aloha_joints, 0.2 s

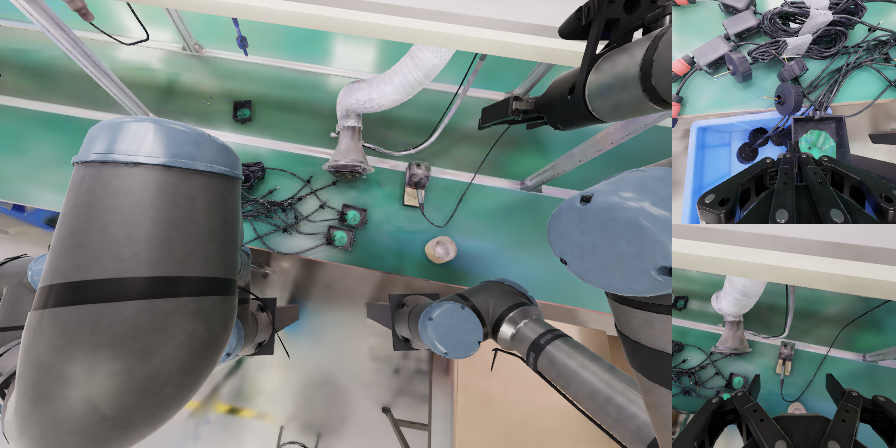R joints -72 -53 -111 -79 82 16, 370 -321 433, 48 0 -88, 0 -100 0, 88. L joints 4 -73 -139 -66 69 111, 210 544 114, 37 -10 -92, -27 -96 0, 3. Camera 72 2 769, 31 -2 -95, -3 -100 2
[0.074, -1.268, -2.434, -1.150, 1.201, 1.937, 0.04, -1.260, -0.924, -1.941, -1.371, 1.429, 0.274, 1.00]

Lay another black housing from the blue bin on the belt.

[-0.283, -1.287, -2.447, -0.967, 1.169, 1.544, 0.00, -1.260, -0.924, -1.941, -1.371, 1.429, 0.274, 1.00]
